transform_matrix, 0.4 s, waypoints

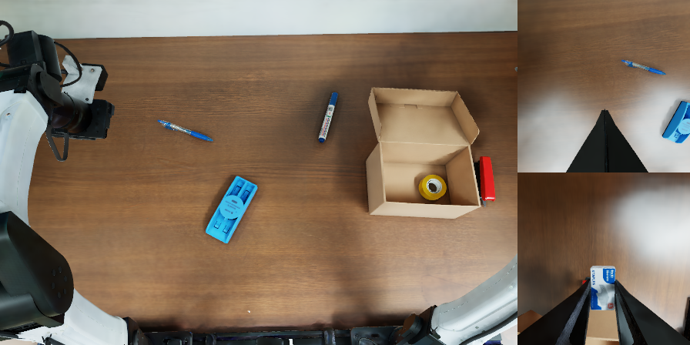R 332 -545 140, -2 -33 -95, -100 -2 3, 30. L 411 324 163, 31 -4 -95, -11 -99 1, 0. Camera 70 29 791, 35 -2 -94, -2 -100 1
right matrix: 0.024 -0.999 -0.023 0.332 -0.946 -0.015 -0.325 -0.545 0.325 0.030 -0.945 0.140; gripper: 0.030
left matrix: 0.943 -0.109 0.314 0.411 -0.100 -0.994 -0.043 0.324 0.317 0.009 -0.948 0.163; gripper: 0.000

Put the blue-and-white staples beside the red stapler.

right matrix: 0.041 -0.999 0.009 0.339 -0.942 -0.041 -0.333 -0.582 0.333 0.005 -0.943 0.056; gripper: 0.014
left matrix: 0.943 -0.108 0.316 0.411 -0.099 -0.994 -0.042 0.324 0.318 0.009 -0.948 0.163
